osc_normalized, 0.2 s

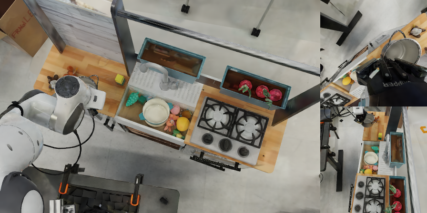R 606 136 122, 6 7 -100, 71 70 9, 8. Camera 394 -206 1267, 22 5 -97, 19 -98 -1

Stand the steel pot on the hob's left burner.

[-0.021, -0.208, 0.003, 0.000, 0.000, -0.114, 1.00]
